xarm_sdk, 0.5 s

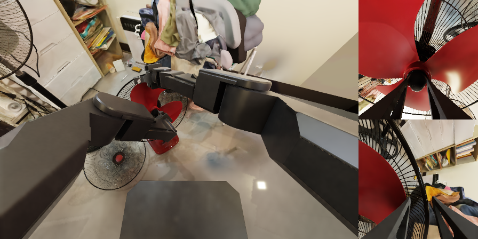R 734 178 609, 63 63 -45, 54 6 84, 45. L 610 149 441, 81 46 -37, -57 77 -30, 40. Base. Camera 219 23 1072, 50 0 -87, 0 -100 0
right.set_servo_cartesian([734.0, 178.1, 608.6, 118.1, -17.4, 126.0])
right.set_gripper_position(380)
left.set_servo_cartesian([609.8, 148.8, 440.8, -140.8, 61.7, -107.8])
left.set_gripper_position(341)
base.move(0.0, 0.0, 0.0)

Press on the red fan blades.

right.set_servo_cartesian([731.9, 174.9, 602.3, 119.7, -17.3, 125.5])
right.set_gripper_position(386)
left.set_servo_cartesian([612.3, 151.3, 441.3, -143.7, 63.8, -110.7])
left.set_gripper_position(0)
base.move(0.0, 0.0, 0.1)
